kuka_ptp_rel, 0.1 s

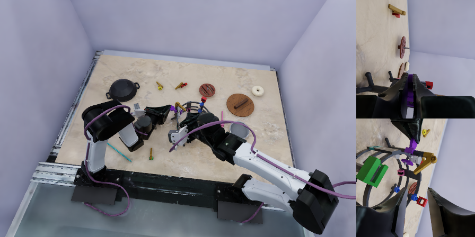R joints 51 63 37 -5 2 -76, 254 -58 177, 57 64 -52, 50 23 83, 31. L joints -43 118 26 84 -25 -96, 356 47 83, 95 -27 -14, 14 2 99, 8. Camera -118 -37 864, 47 3 -88, 10 -99 2

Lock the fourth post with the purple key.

R: GRIP(31.7)
L: PTP_REL {A1 -0.03, A2 0.02, A3 0.09, A4 -0.44, A5 -0.24, A6 -0.11}
L: GRIP(0.0)
